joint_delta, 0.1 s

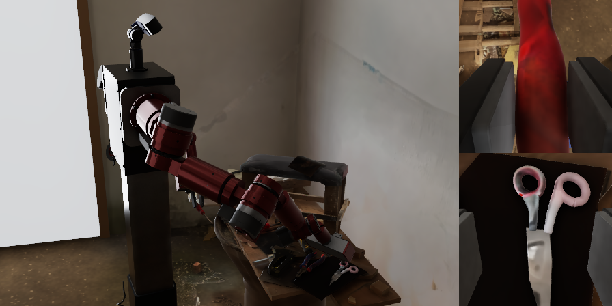R joints 160 -39 -32 75 43 3 -134, 536 -457 108, 59 35 -73, 48 -88 -4, 45. L joints -74 -108 148 -111 -3 91 37, 211 24 142, -9 -60 -80, -100 3 9, 20. Camera -342 -1652 997, 36 87 -34, 93 -38 0

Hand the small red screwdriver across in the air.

R500500500500500500500501 L501493504504502502501488
